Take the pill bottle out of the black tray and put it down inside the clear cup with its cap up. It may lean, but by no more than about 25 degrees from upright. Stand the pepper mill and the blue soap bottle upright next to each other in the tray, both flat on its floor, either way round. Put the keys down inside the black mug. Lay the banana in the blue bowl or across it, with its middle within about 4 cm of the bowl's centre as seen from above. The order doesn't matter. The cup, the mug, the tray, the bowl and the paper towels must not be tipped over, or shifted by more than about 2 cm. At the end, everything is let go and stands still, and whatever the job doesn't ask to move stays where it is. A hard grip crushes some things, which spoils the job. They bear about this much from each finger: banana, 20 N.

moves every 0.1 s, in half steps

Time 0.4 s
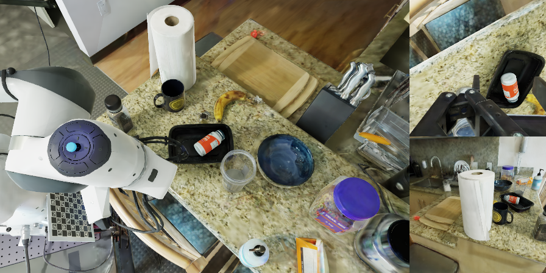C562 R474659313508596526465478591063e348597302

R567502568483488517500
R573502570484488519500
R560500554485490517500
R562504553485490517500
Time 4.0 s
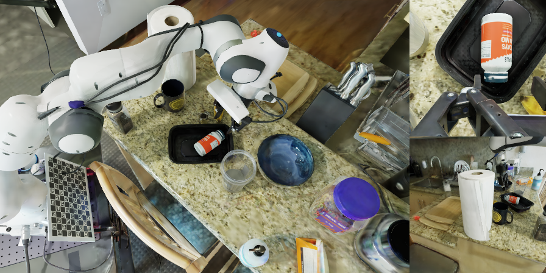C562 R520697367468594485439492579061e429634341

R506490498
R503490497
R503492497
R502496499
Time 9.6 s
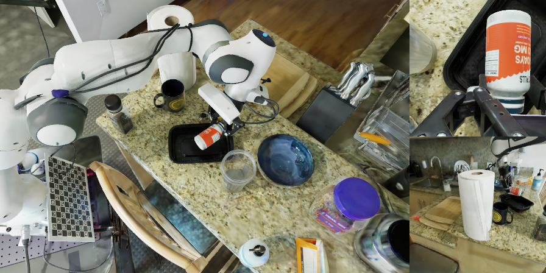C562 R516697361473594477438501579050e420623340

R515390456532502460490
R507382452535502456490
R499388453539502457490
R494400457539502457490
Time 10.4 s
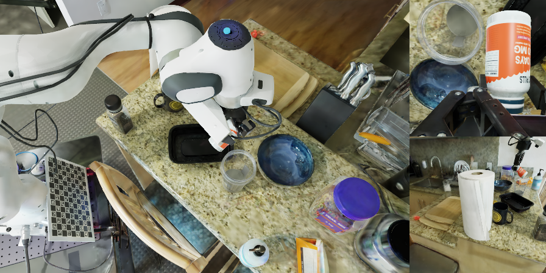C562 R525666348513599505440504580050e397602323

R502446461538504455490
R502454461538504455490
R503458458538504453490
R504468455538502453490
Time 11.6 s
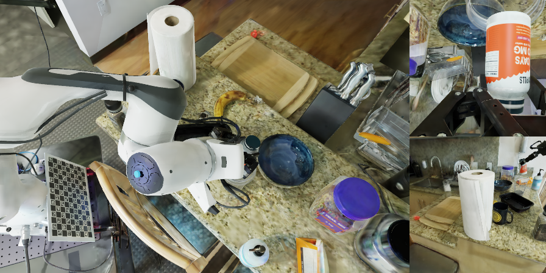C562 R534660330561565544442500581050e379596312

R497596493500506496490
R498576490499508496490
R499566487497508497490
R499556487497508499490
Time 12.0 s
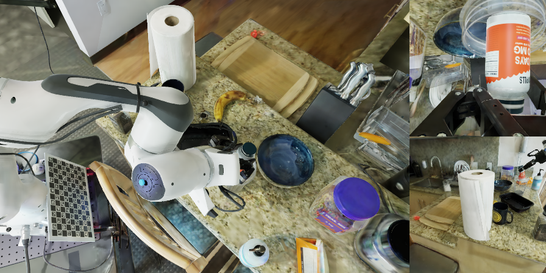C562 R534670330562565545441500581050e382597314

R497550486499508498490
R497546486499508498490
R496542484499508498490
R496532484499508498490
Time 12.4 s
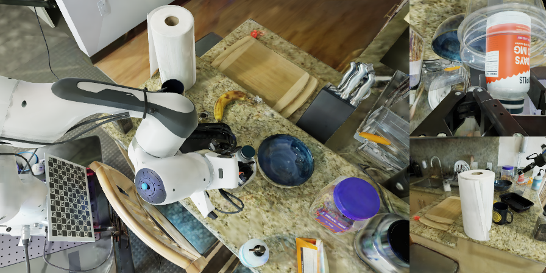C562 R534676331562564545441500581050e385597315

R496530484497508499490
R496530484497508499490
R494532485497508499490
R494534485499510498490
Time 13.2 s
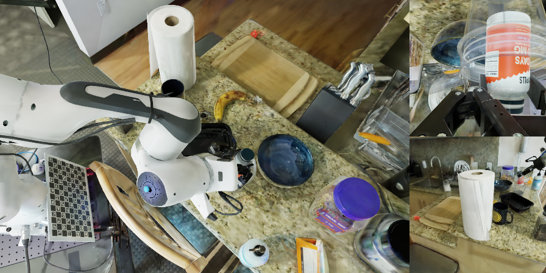C562 R534680331562564545441500581050e387598316

R494514485497508499490
R494514485499508498490
R493512488500506500490
R493510492
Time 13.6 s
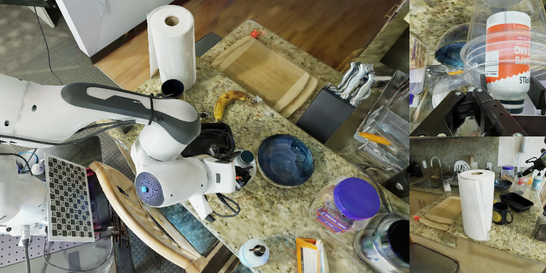C562 R534682329563564543443501582050e387598316

R496504495
hold
R498496501
R498496501
R498496501
R498496501
R498496501
R498496501
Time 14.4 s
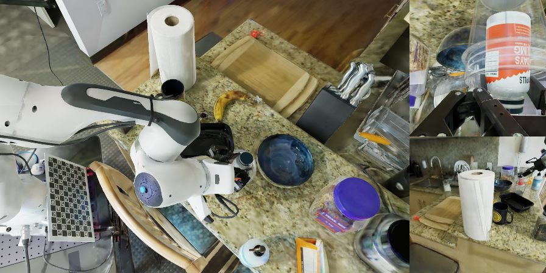C562 R534682329564564542444501583050e386598316

hold
hold
hold
hold
hold
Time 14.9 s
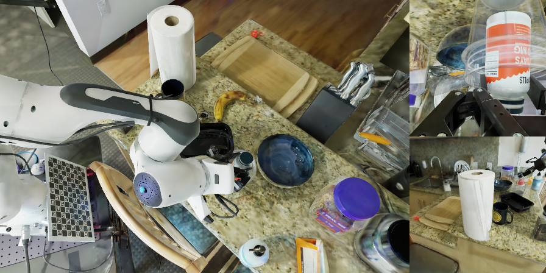C562 R533682329564564542444501583050e386598315

R498502501500500500514
R498500501500500500507
R500500500500500500507
hold
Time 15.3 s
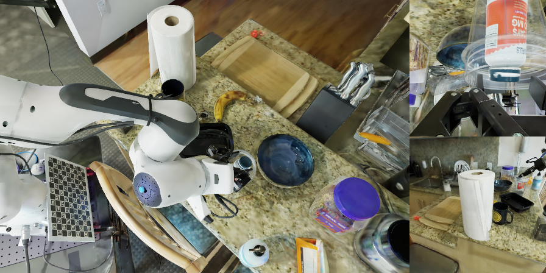C562 R533681329564564542444501583057e386598315

hold
R500504500
R501504502
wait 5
R490472491
R478440483
R468400472
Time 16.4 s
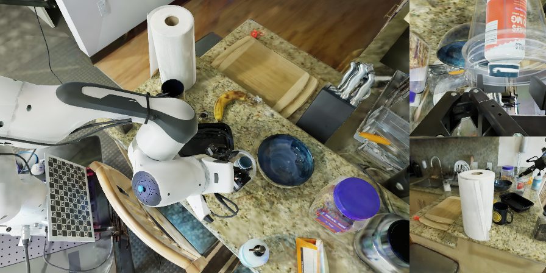C562 R533678328564565542444502583057e384597314

R459372460501504502500
R472388440503508503500
R486418426504510505500
R501452416503512507500
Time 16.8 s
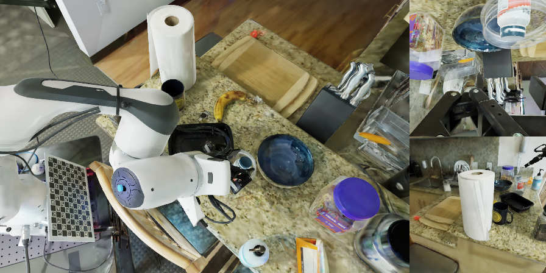C562 R531662320567563539447503585057e375595310

R516476408502514510500
R528482407500514511500
R536484406499514509500
R532492401499516509500
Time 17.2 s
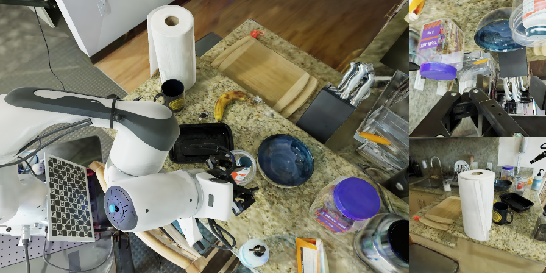C562 R532658307568564535454502589057e375596308

R525500398500518511500
R518508397498518511500
R503514398498516511500
R491518400500516511500
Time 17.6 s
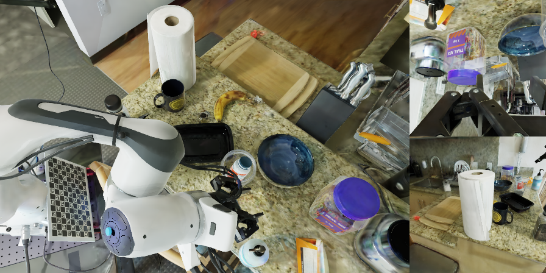C562 R533659292570566528462501592057e378596308

R483522401500516511500
R472528406500516511500
R467532414500516511500
R463534427500514511500
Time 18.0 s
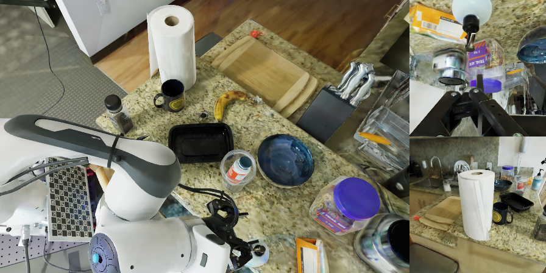C562 R530662278570568522469501595057e378596307

R466528440501512508500
R474518461500508506500
R477514468500506504500
R476510473500506504500
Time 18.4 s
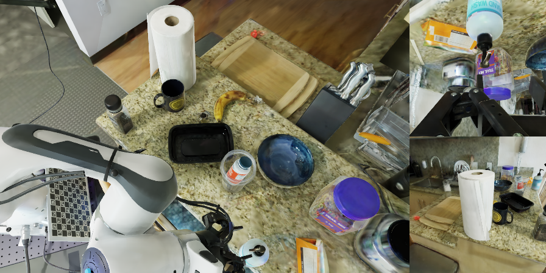C562 R527665272569570520473500596057e377596306

R476510471500506504500
R478508470499506503500
R478506472499506503500
R480506476499506503500
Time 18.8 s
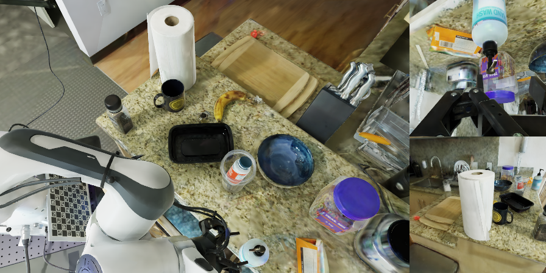C562 R525667269569570519475499597057e377596306

R480506476
R482506475
R484504481
R487502484
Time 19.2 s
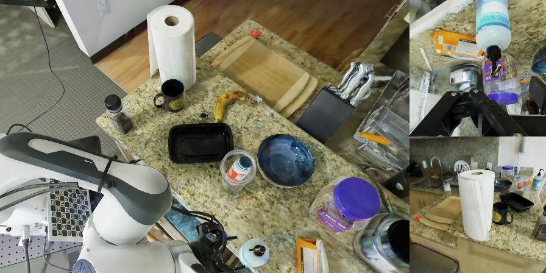C562 R524668267569570518476499597057e376596305

R489500489
R490500491
R492500490
R492500490
R492500490
R493500494
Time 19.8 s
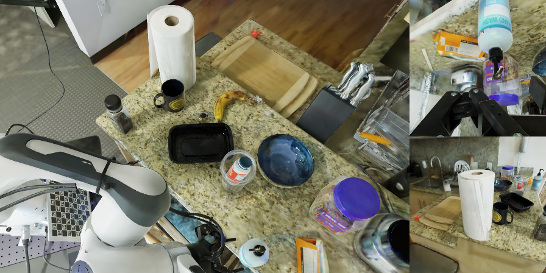C562 R523668266569571517476500597057e375596305

R497500497
hold
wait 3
R522520507
R542540509
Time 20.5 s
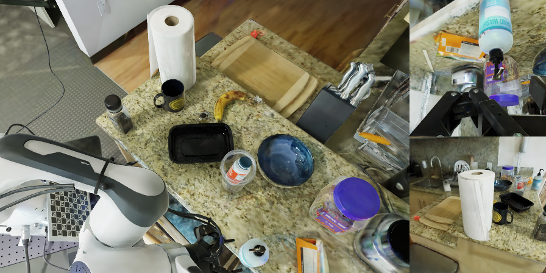C562 R522668266569571517476499597057e376596305

R563560514
R581574516
R588570511
R591566507
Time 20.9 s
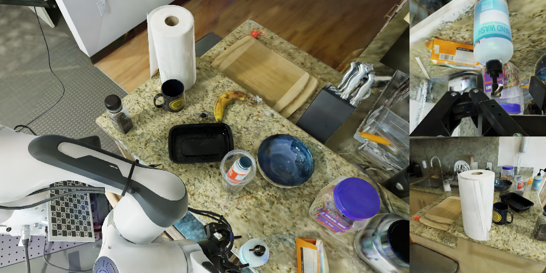C562 R529678269568571518477497597057e385598308

R593562507
R579546504
R562530499
R545514495
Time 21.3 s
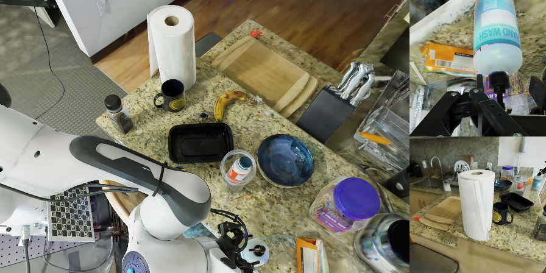C562 R536686271567572517477498597057e395601310

R535500495
R526494496
R522494496
R520496496499500496460
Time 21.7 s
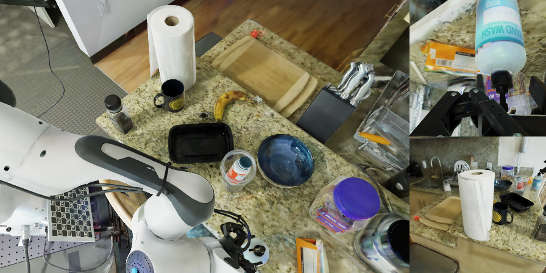C562 R538686270567572517477499597056e397601311

R520498496499500496460
R518500497499500496460
R514502499499500498470
R510502498499500498480
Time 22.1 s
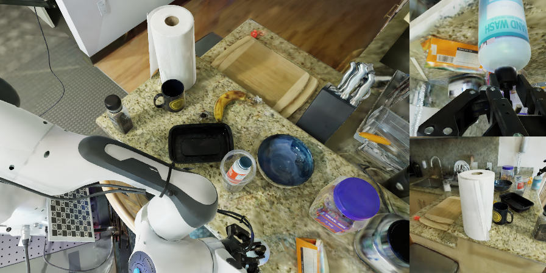C562 R540685270569571516477499597026e398602311

R504502500500500500487
R500502500500500500488
R498502501498500501488
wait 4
R498470501
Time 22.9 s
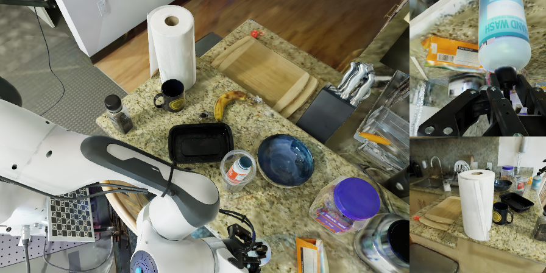C562 R541685270569571516477500597026e398602311

R496438500
R496410500
R496384501
R495398504507500495490
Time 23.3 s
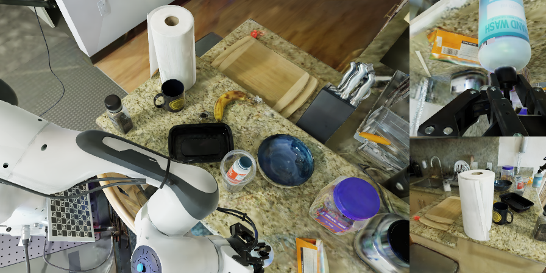C562 R541678269568572513477503597026e397602311

R493422509509500496490
R489452511508498499490
R489470511507498502490
R491474510507498502490
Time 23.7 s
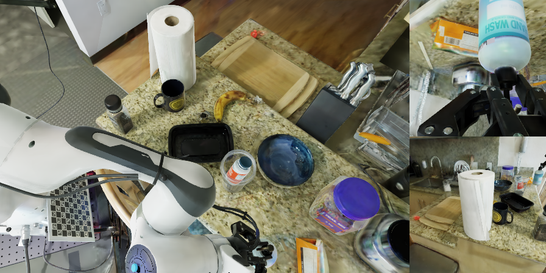C562 R541674269569571514477503597026e394601310

R491474510509500501490
R493474509506500500490
R494476507
R495484504
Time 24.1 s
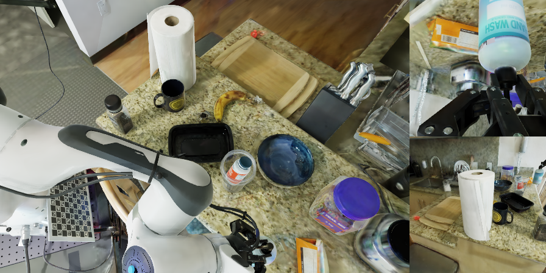C562 R540671270569571516477500597026e393600310

R497494503
hold
R500508500
R500508500
R499508498
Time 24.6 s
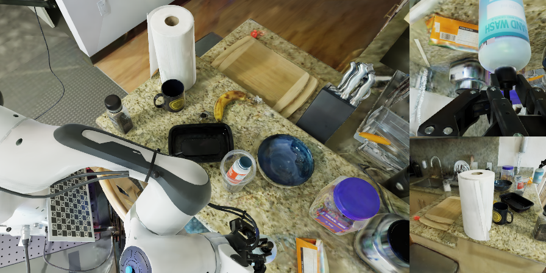C562 R540669270569571516477500597026e392600310

R499508498
R501506497
R501504497
R503502497
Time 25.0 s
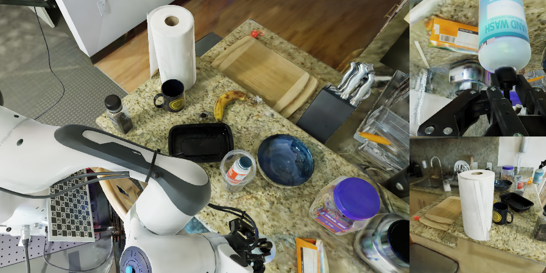C562 R540670270568571516477500597026e392600310

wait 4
R503498497
R503498497
R477496513500498500490
R451494528
R443494531500496500490
R422490548
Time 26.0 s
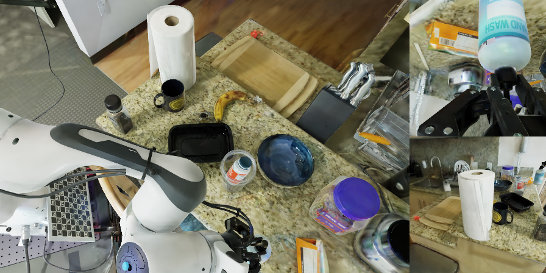C562 R538671271568572516476501597026e390599310

R409488559504494499490
R398486568506494498490
R416488559506494498490
R414488561505494496490
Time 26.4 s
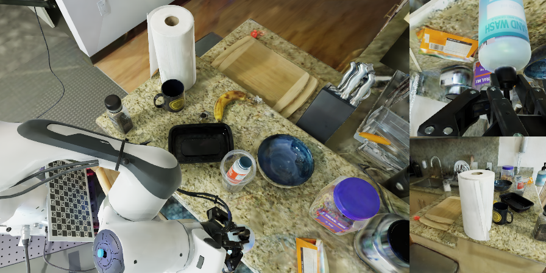C562 R527670278567572518473501596026e377596307

R413488564505494496490
R405490571504494499490
R423490560504496499490
R421488561504496499490
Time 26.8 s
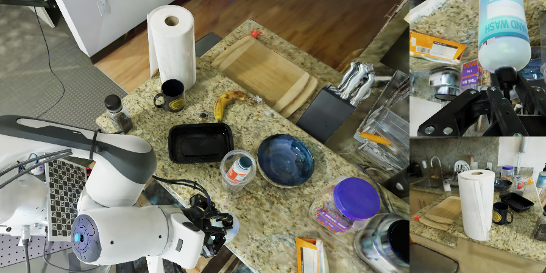C562 R517669285566572520470500596026e366595304

R420488564503496497490
R414490570501494497490
R429492555
R430492562501496497490
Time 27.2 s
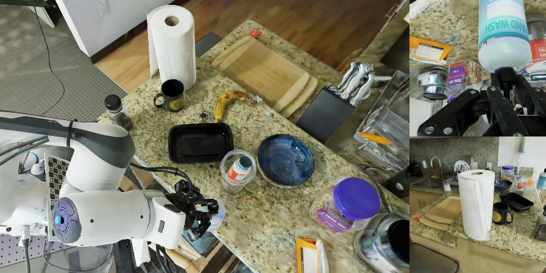C562 R509668294566572523467500594026e355596303

R431492565501496497490
R427492578502496499490
R440494562
R448492565501496497490
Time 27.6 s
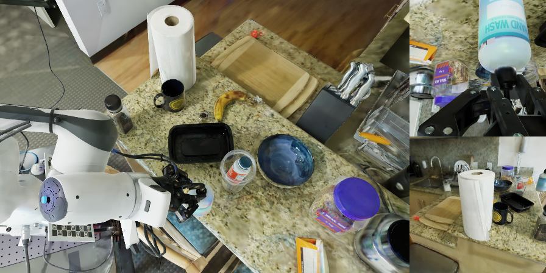C562 R502667304565571525464500593026e347597304

R455492571501496497490
R457494583499496498490
R465496565
R477496569499498498490
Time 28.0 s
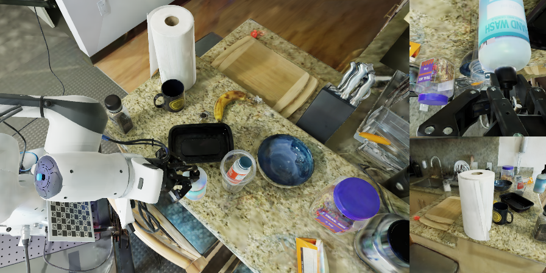C562 R498666314565571527461499592026e342598304

R491496570499496498490
R500496584
R502496566
R514498570500498500490
